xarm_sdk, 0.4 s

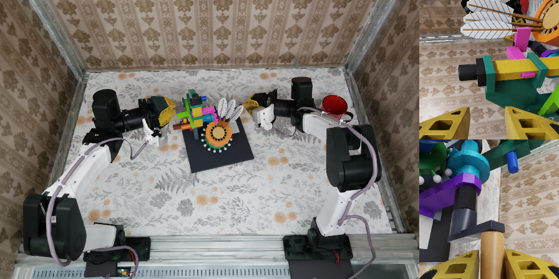R 435 -116 158, 36 88 -31, 47 11 87, 18. L 339 123 278, 41 -90 -15, -6 14 -99, 26. Camera -161 0 965, 50 2 -87, 0 -100 -2
right.set_servo_cartesian([435.1, -116.2, 158.1, 109.4, -22.2, 150.5])
right.set_gripper_position(163)
left.set_servo_cartesian([338.8, 123.4, 277.7, -98.7, 0.1, -155.4])
left.set_gripper_position(240)

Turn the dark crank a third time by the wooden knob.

right.set_servo_cartesian([454.0, -112.2, 153.7, 110.5, -23.1, 148.6])
right.set_gripper_position(133)
left.set_servo_cartesian([338.8, 123.6, 277.8, -98.6, 0.1, -155.4])
left.set_gripper_position(238)
